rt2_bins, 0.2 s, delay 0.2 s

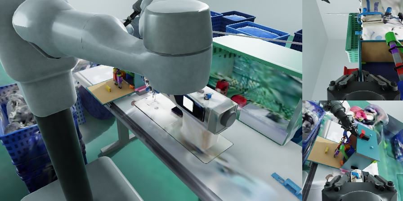R 385 -47 361, 31 69 -66, 88 6 48, 25. L 447 239 245, 70 -71 0, 0 0 -100, 11. Camera -124 -763 711, 50 65 -58, 80 -61 0

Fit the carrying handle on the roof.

0 132 104 125 121 133 125 181 128 129 128 128 128 128 224
